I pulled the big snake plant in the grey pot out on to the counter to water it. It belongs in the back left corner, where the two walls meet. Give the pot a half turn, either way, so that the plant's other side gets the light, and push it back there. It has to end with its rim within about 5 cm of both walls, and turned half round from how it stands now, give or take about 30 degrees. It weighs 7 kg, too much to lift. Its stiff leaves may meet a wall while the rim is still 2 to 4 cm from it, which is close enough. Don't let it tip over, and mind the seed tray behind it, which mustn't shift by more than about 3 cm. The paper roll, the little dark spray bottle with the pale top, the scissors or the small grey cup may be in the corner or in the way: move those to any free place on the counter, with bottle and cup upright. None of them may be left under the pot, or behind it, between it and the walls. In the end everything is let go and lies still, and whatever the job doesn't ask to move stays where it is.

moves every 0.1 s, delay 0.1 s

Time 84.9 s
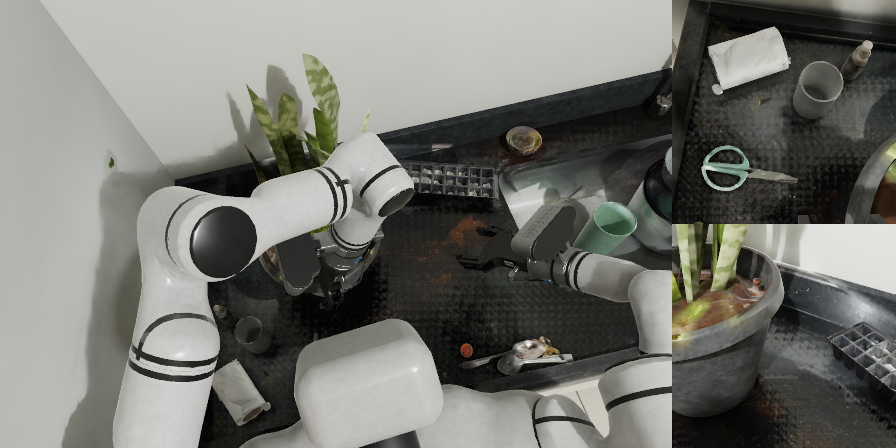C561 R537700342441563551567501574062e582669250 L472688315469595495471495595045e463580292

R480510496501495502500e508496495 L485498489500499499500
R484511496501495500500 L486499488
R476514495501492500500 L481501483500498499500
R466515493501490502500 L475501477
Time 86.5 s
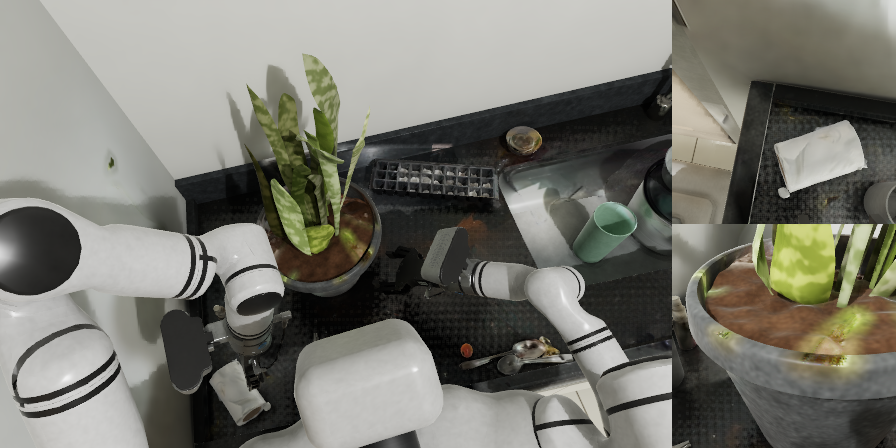C561 R501713338426558535544501590062e581670259 L443690286473596490464499593045e438565283

L494500494
L495500495
Re510496503 L495500497
Re511495504 L496501498
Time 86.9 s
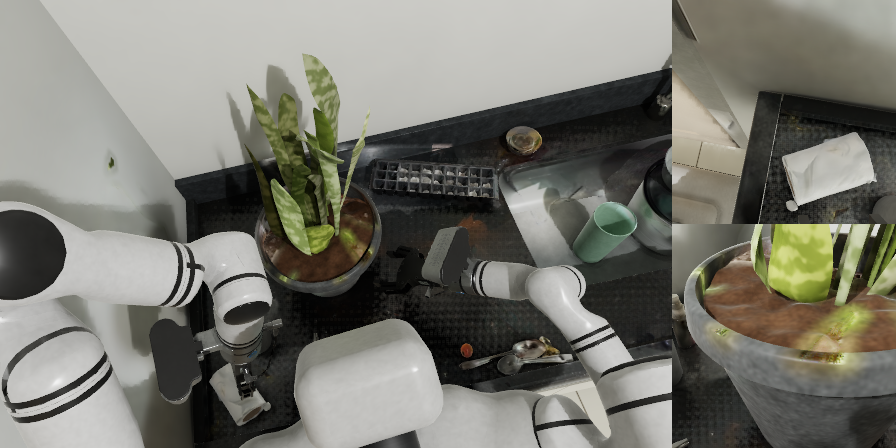C561 R500713338426558535544501590062e583669260 L441690283473596490464500593045e437564282

L497501498500500499500
L497500497
L496500497
L498500499
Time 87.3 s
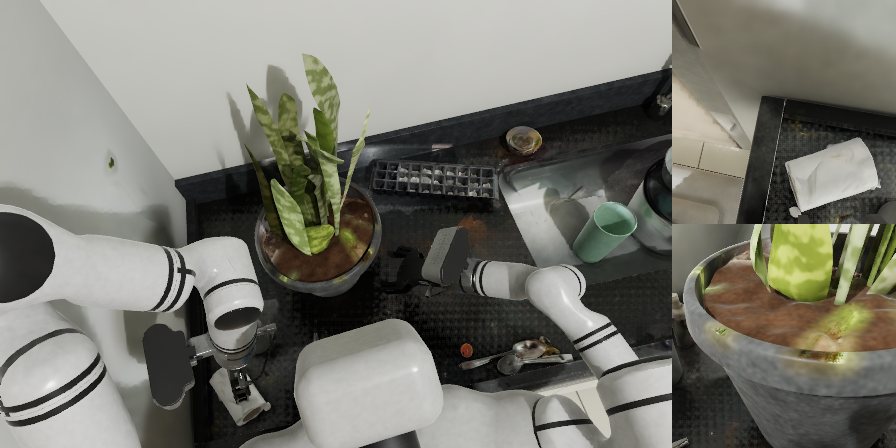C561 R501713338427558535544501590062e585668260 L439690282473596489464500593045e435564281

hold
hold
hold
hold
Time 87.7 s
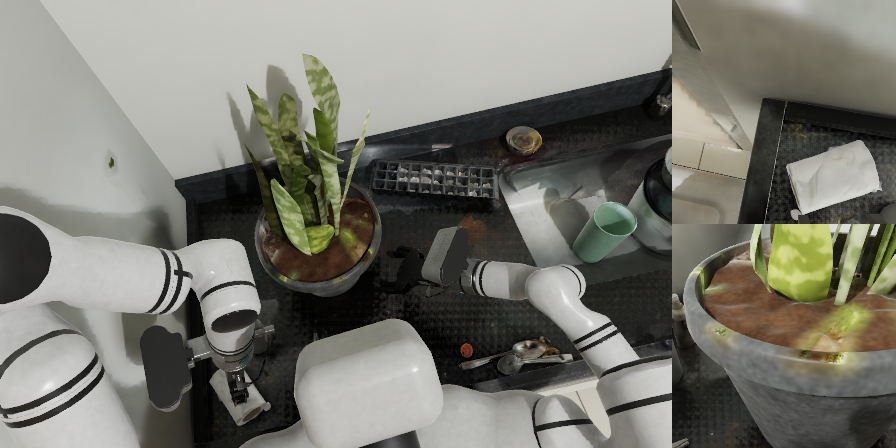C561 R501713338427558535544501590062e585668261 L439690282473596490464500593045e435564281

R495500503
R491500506500499500500
R488499508501498501500
R488499508
R490496506e502498513
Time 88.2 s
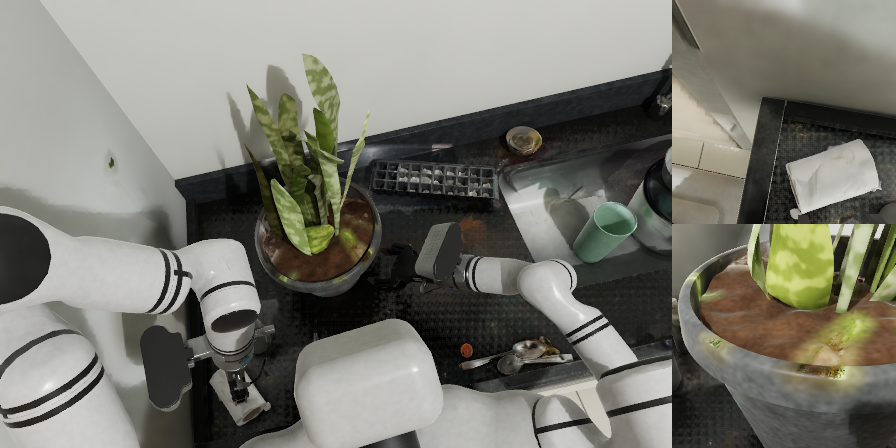C561 R497713341426558534543501590062e584668264 L439690282474596490464500593045e435564281

R492493503e505497512
R495492502
R494491502
R493491501
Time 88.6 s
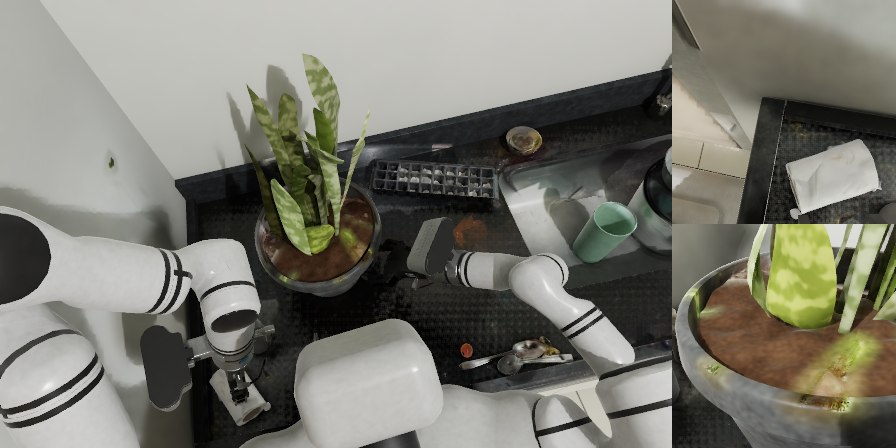C561 R494711342426557534543501590062e585668267 L439690282474596490464500593045e435564281

R492491502
R491489502
R489487502e501498511
R487487503501498502500e502497511
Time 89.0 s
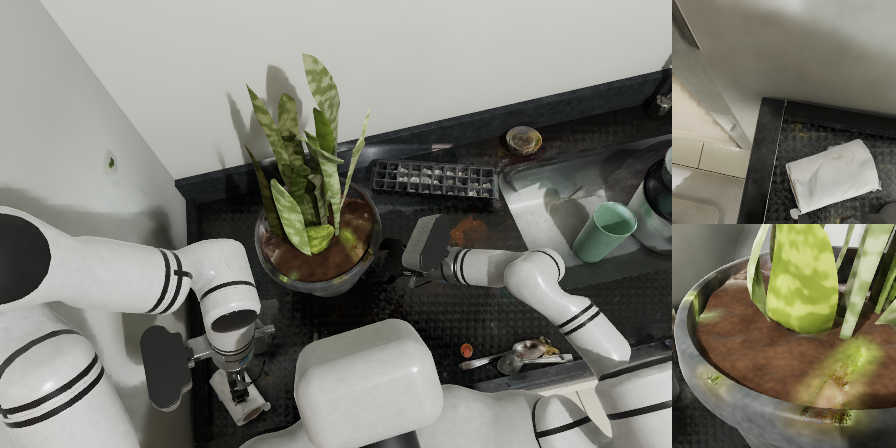C561 R494710342427560534543502590062e584668269 L439690282474596490464500593045e435564281

R486487504502498502500
R484487504502499503500
R482487505502499503500
R480488505502499504500
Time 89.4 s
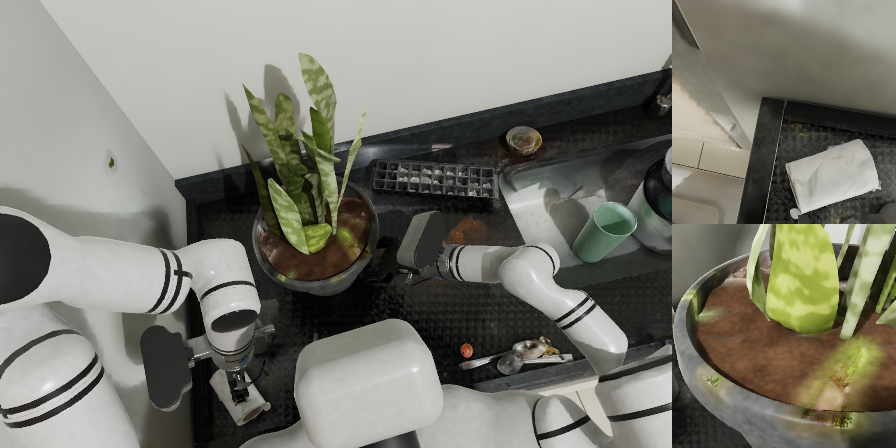C561 R493710343428561533543501590063e584667272 L439690282474596490464500593045e435564281

R480488506502499504500
R480488506502499504500e498498512
R480487506502498503500e499497513
R481487507503498503500
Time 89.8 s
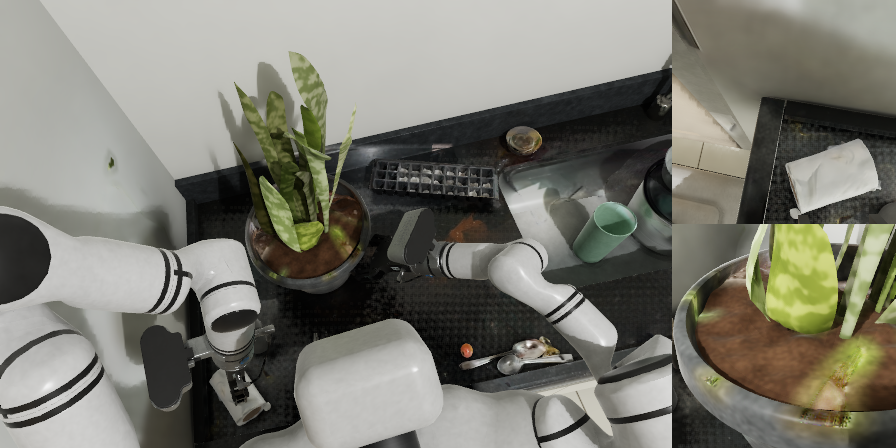C561 R488710344428561532542502591063e582667275 L439690282474596490464500593045e435564281

R481488506503499503500
R480488506502499504500
R480487506502499504500e497497512
R480487506502499504500e498497513
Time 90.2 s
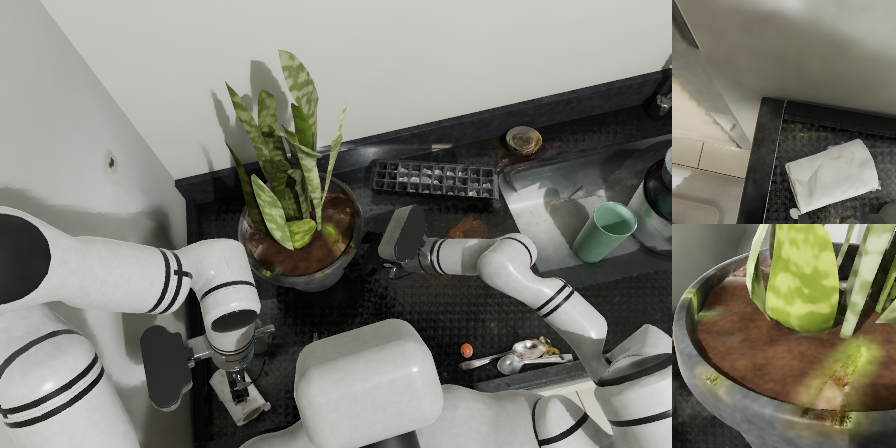C561 R485710346427561532542502591063e580667278 L439690282474596490464500593045e435564281

R481487507503499503500
R481487507502499503500
R481487507502499504500
R481487507502499504500
